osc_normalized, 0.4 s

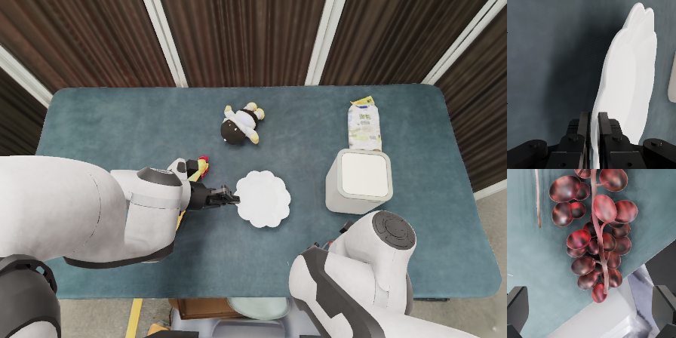R 249 -188 80, -18 14 -97, -66 -75 1, 80. L 445 48 68, 13 -75 -65, 14 -64 76, 5. Camera 215 -24 845, 39 2 -92, 3 -100 -1

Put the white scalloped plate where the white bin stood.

[-0.004, -0.004, 0.000, 0.000, 0.000, 0.000, -0.87, -0.001, 0.002, -0.032, -0.003, -0.007, 0.011, 1.00]
